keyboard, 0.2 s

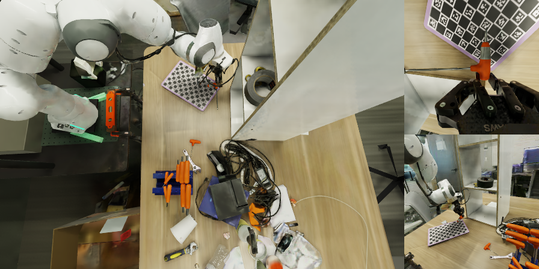R 102 882 480, 22 95 -24, 5 23 97, 21. Camera 947, 0 98 21, 100 0 0

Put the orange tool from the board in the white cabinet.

> a9 s18 k6 q15 j3 x21
